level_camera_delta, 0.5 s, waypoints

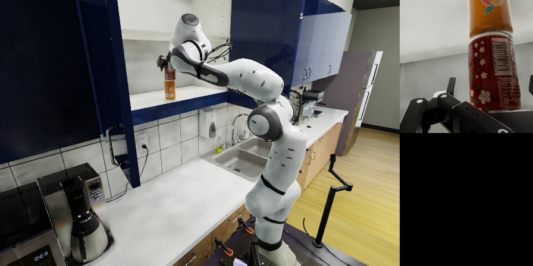R -156 84 1112, -36 58 73, -90 -1 -43, 88. Camera 888, 0 37 93, 100 0 0

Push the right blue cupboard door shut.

R547498415504499501500
